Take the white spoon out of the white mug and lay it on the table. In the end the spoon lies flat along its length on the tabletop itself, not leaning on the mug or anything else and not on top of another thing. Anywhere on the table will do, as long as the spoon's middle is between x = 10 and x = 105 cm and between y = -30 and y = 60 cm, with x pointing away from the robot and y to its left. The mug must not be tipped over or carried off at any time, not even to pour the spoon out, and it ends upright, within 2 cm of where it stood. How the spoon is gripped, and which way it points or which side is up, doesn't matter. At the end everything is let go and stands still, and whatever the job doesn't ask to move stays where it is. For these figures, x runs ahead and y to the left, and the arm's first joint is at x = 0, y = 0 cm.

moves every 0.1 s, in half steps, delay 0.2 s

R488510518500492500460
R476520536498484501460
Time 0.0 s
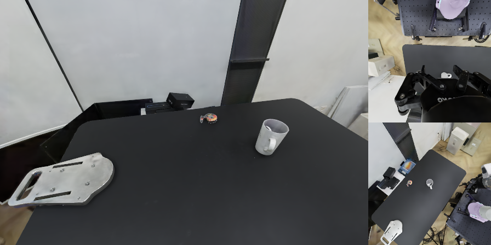C539 R629522284509599504404510476087e634438163

R461534558498472501460
R454544571496466502460
R451546579494462500466
R464534565494472500475
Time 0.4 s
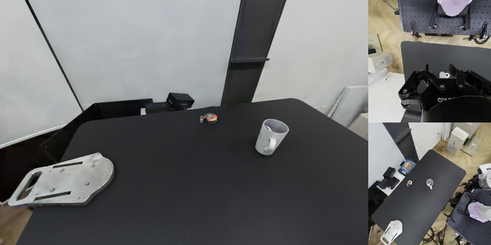C539 R624525289509599506406510467057e635434169

R465534567494470500485
R465534571496468502494
R459538578496464502500
R454542582496460502500
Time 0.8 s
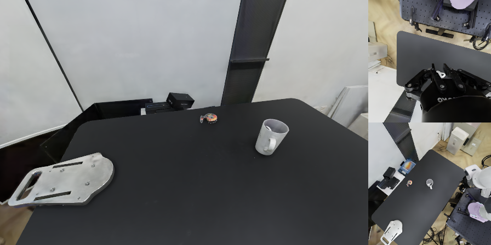C539 R618531298508600506412510453033e635428182

R453546585494458500500
R454546582494460500500
R454548582494460502500
R453550583494458502500
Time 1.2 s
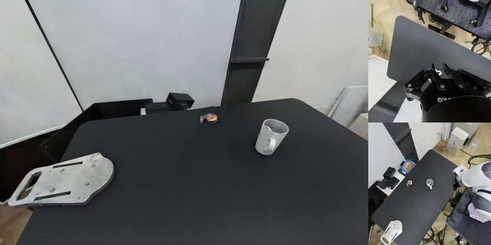C539 R611538308507600506423509436033e633424197

R456546577494462502500
R456548577494460502500
R455552578495458504500
R460546571497462503500
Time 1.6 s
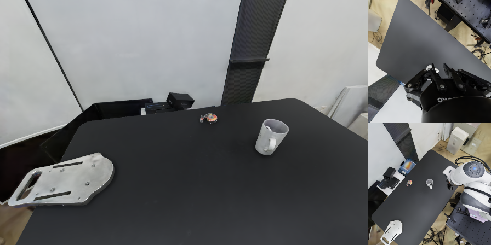C539 R605545317506600505437507422033e628422213

R459548572497460503500
R458552574496456502500
R463542566497462503500
R462548568497460503500
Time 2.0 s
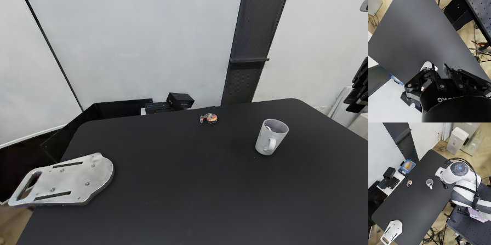C539 R599552326504600504454506411033e623423225

R459552572497456503500
R467542560497464503500
R463548561497458503500
R458554565497454503500
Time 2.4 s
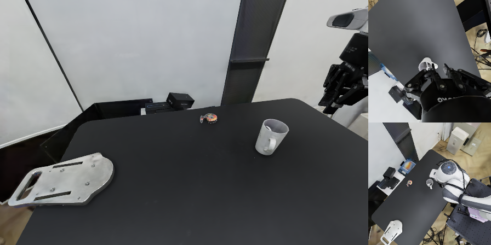C539 R595558333503600503470504405033e619426235

R466540553497464503500
R465546556497462503500
R469546554497460503500
R473540548498464505500
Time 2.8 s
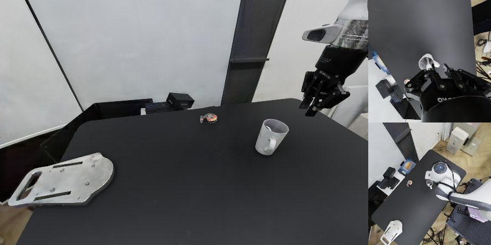C539 R590565339503600502490502401033e614430245

R476538545498466505500
R478534542498470505500
R481530538500472504500
R482526534500476504500
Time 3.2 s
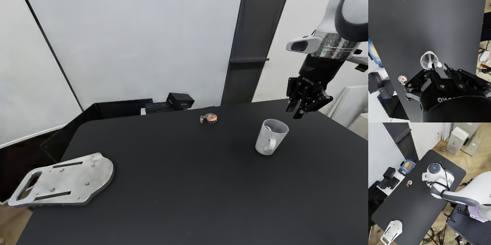C539 R587571344502600500508500400033e611435252

R484522529500480504500
R488514523500486504500
R490512522500486504500
R491510521500486504500
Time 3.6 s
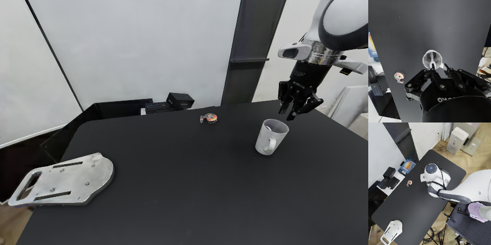C539 R585575347502600500519499402033e610438257

R491512521500486504500
R491514519500486504500
R492510516500488504500
R493506514500492504500
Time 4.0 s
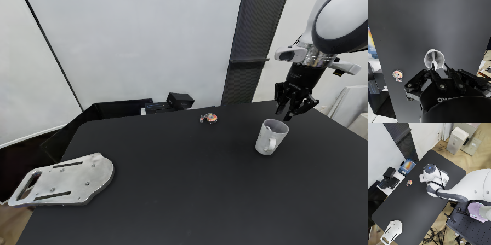C539 R584577349502600499526499403033e609440259

R497502512500494504500
R498498510
R498498510
R497498508
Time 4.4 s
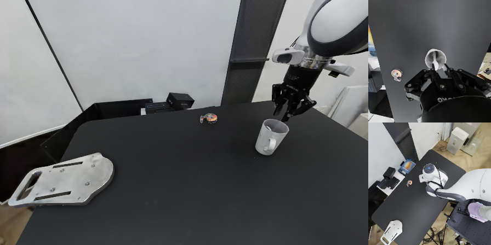C539 R583578350502600499528499404033e609441260

R498498505
hold
hold
hold
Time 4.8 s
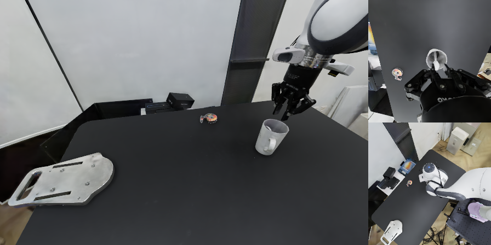C539 R583578351500600499529499404033e610441261

hold
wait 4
R502512499500496500500
R502524499500492500500
R502540499500490500500
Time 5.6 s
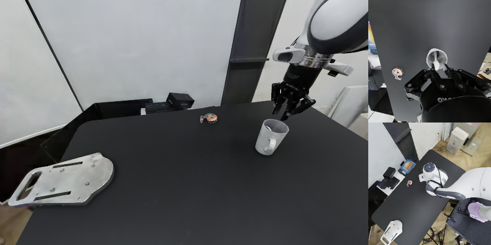C539 R583578351500600499530499405033e610441261

R503552501502492499500
R502554504503494501500
R502552506
R500550504
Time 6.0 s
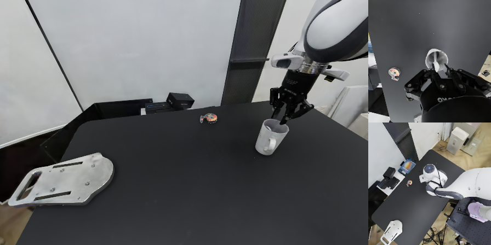C539 R583583350500600498533499406033e609443263

R498544505
R496532506
R496528506
R494524507
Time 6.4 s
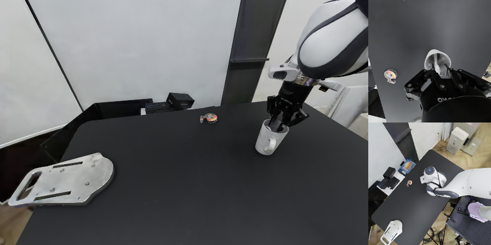C539 R583590350500600498534499406033e609446266

R496522506
R495522504
R495516504
R494514502
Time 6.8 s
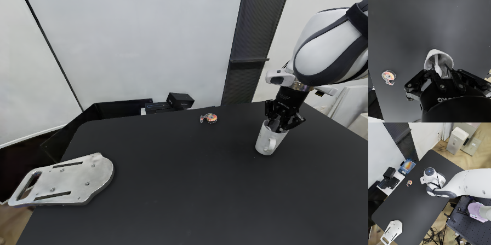C539 R583594350500600498534499406033e608449268

R493514503
R492514501
R493512503
R494508502
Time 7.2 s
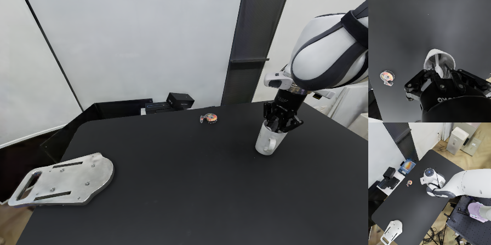C539 R582596350499600498535499406033e608450269

R497504503
R497502503
R497500503
R497500503
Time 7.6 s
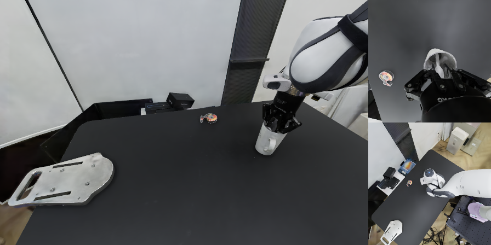C539 R581597350499600499535499406033e607450270

hold
hold
hold
hold
R502500499499502498467
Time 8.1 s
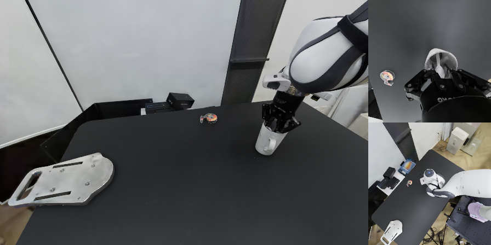C539 R581597350499600499535500406033e607450270

R502500499499500498467
R502500499499500498469
R502500499499500498471
R502500499499500498472
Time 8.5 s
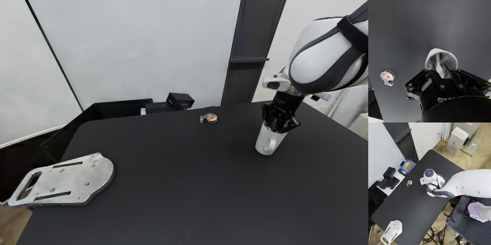C539 R581597350499600499534500406028e607451270

R502500499499500498472
hold
hold
hold
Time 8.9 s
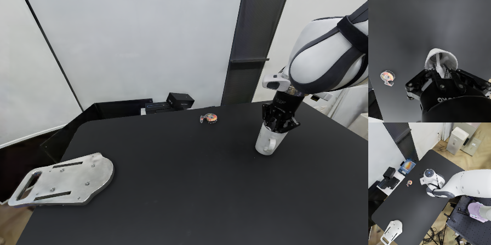C539 R581597350499600500534500406027e607451270

hold
R501488497
R503476497
R502454495
R501432493
R499398492
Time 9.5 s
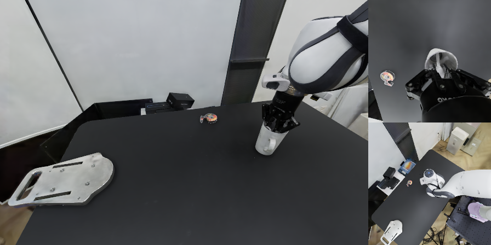C539 R581596350500600499534499406027e607449269

R498372490
R494350485
R491340480
R487352473
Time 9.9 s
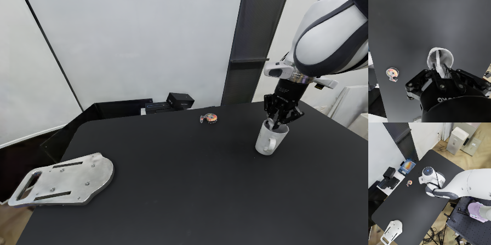C539 R580586351500600499534499406027e608445265

R483370470
R488416472
R494454476
R502484480
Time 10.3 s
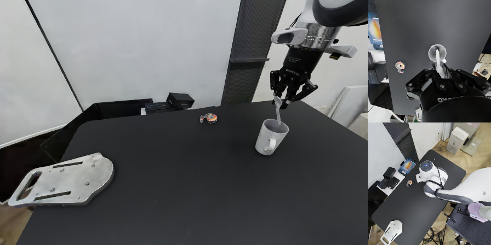C539 R577565351500600499534500406027e611437256

R505496481
R506498482
R505496485
R503494488
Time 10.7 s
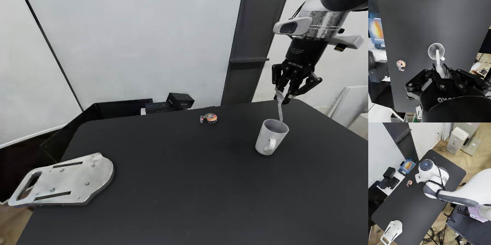C539 R577562350500600499534499406028e611435253

R502492490
R501492493
R501494497
hold
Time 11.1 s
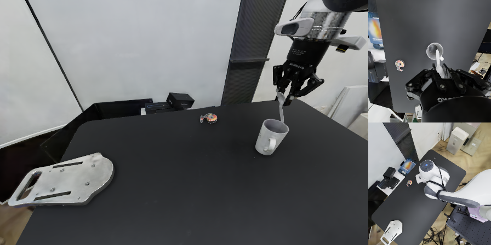C539 R577562348500600499534499406028e612435252

hold
R500502504
R500504504
R500504504
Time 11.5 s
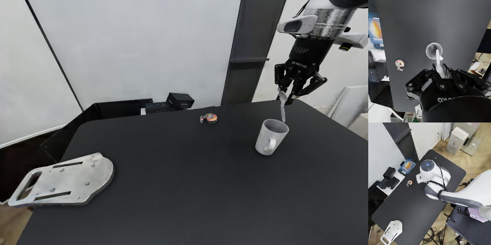C539 R577561348500600499534499406028e612434251

R497504503
R497504503
R497504503
R500504504
R499504503
R510504483504502490490
R519504462506504478490
R528506434507508471490
R531504413508508466490
R536500400510510467490
R531492424508508477490
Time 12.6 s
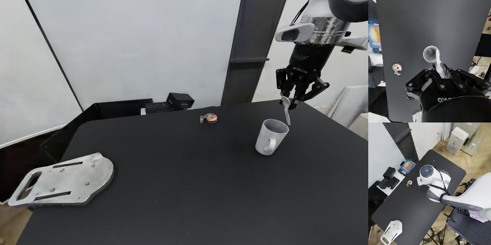C539 R580564342512599501533497406028e611433249

R534498425508510477490
R541506426509510475490
R546518418509510470490
R535512433508508477490
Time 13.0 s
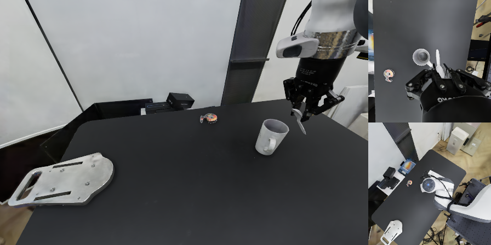C539 R584565332524597504530496405028e611431244

R531520435507510475490
R535524438508512473490
R540534431508512468490
R532526447507510475490
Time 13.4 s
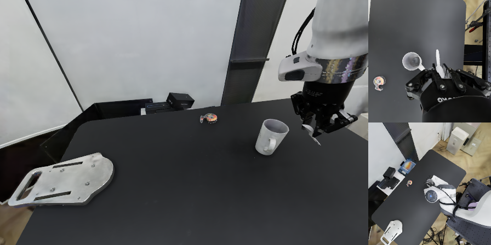C539 R588570322536593506527496404028e610430242

R528538453506510474490
R530548459507510471490
R534562457509512464490
R526550469507510471490
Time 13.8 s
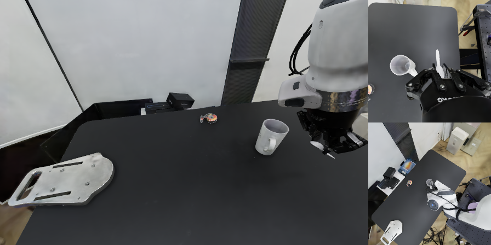C539 R592576313547588508523496403028e607431242

R522556475507510471490
R523560482508510468490
R524570485510512463490
R518554497509510470490
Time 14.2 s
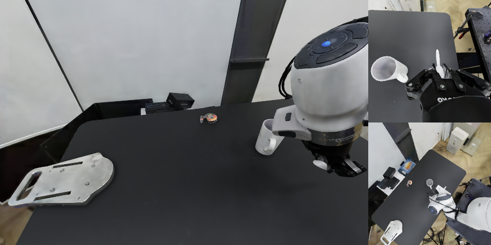C539 R595587305559580508519496402028e600436248

R514562503510510467490
R514568507511510465490
R515572509512510462490
R511562511510506467490
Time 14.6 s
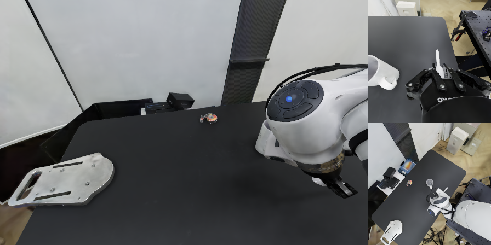C539 R597596300569572507514496401027e591444254

R508558514511506469490
R508548518511506469490
R507540523514506470490
R507528521511506474490
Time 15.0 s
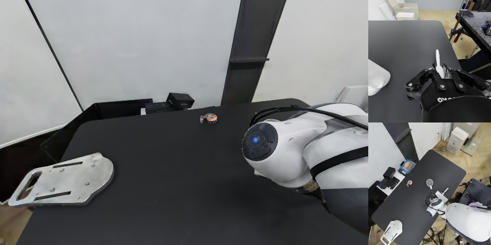C539 R598606298577564506512496401027e583454259

R504524520509504481490
R503518518507504486490
R505512517506504489490
R507508517507504491490
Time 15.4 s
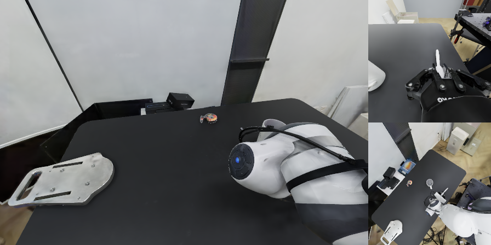C539 R599613299582557507511497401027e577463262

R506506515507504491490
R505508513507504491490
R504506514507502491490
R504502514506502493490
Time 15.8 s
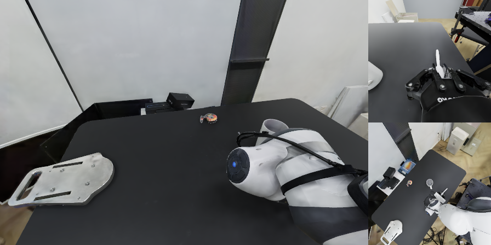C539 R599615299582556507510497401027e576466263

R504498514506502493490
R504494514506502493490
R504492514506502493490
R504492514506502493490
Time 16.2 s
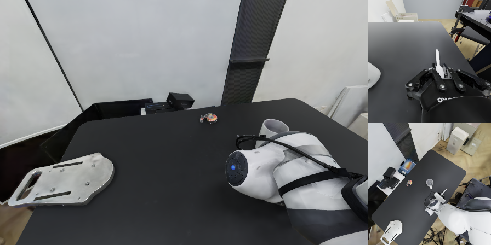C539 R599617299583556507510497401027e575468263

R504492514506502493490
R503492512506502493490
R501494508504502494490
R501496502
hold
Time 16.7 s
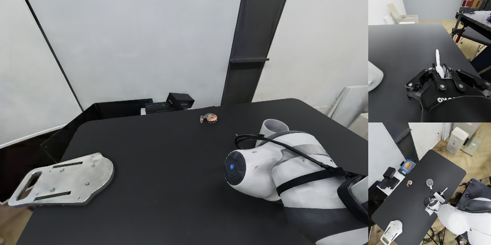C539 R599616301584554508510500400027e574468263

R500498496
R500498496
hold
R501498497498500501540
